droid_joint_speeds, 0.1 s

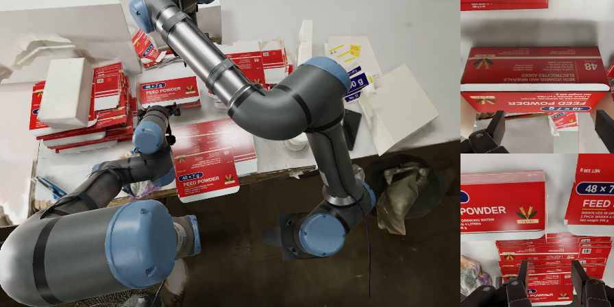R joints -52 -132 -44 -111 101 31, 597 81 240, -34 -2 -94, 7 -100 0, 44. L joints -82 -88 -148 11 88 180, 479 204 152, 70 7 -71, -10 100 0, 87. Camera 6 -18 979, 32 -2 -95, -6 -100 0

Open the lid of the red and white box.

[0.00, 0.00, 0.00, 0.00, 0.00, 0.00, 0.50, 0.01, -0.96, -0.05, 1.01, -0.01, 0.00, 0.00]
